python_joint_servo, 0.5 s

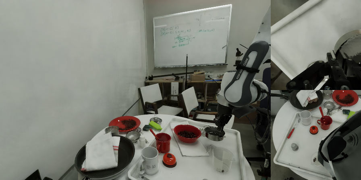R joints -27 17 -3 -151 6 175 -3, 383 -236 108, 10 -7 -99, 52 85 -1, 8. Camera 397 580 546, 55 -80 -25, -83 -55 -6
arm.servo_j([-0.469, 0.297, -0.060, -2.637, 0.097, 3.050, -0.058])
arm.gripper.move(0.008)

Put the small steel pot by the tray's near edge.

arm.servo_j([-0.609, 0.487, 0.049, -2.667, 0.113, 3.295, -0.118])
arm.gripper.move(0.000)
